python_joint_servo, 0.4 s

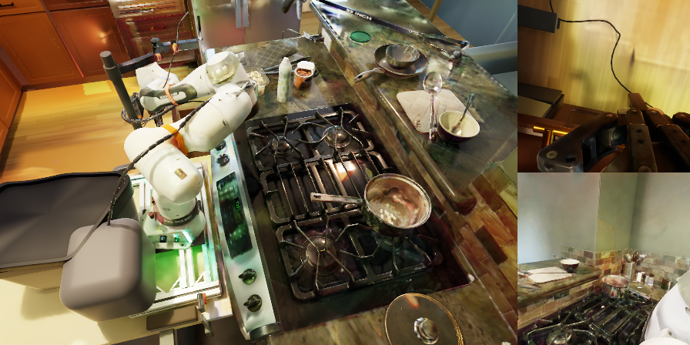R joints 33 79 66 -113 -84 118 128, -98 551 75, -8 -3 -100, -23 97 -1, 1. Camera 144 -530 1105, 12 58 -80, 98 -20 0
arm.servo_j([0.577, 1.371, 1.147, -1.979, -1.467, 2.066, 2.234])
arm.gripper.move(0.001)

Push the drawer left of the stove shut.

arm.servo_j([0.578, 1.309, 1.103, -1.978, -1.509, 2.034, 2.270])
